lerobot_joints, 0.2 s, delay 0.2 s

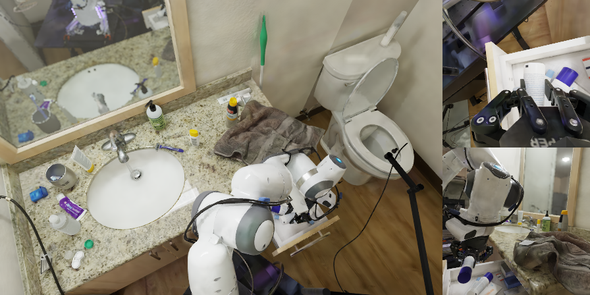R joints -43 43 -53 -114 34 107 12, 469 -5 -18, -46 5 -89, 57 78 -25, 37. Camera 79 71 1151, 37 26 -89, 58 -81 0
{"j1.pos": -42.8, "j2.pos": 42.7, "j3.pos": -52.6, "j4.pos": -113.7, "j5.pos": 34.2, "j6.pos": 106.8, "j7.pos": 12.0, "grip.pos": 42}

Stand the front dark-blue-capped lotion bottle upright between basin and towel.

{"j1.pos": -39.1, "j2.pos": 36.0, "j3.pos": -55.8, "j4.pos": -117.5, "j5.pos": 30.3, "j6.pos": 104.6, "j7.pos": 14.0, "grip.pos": 0}
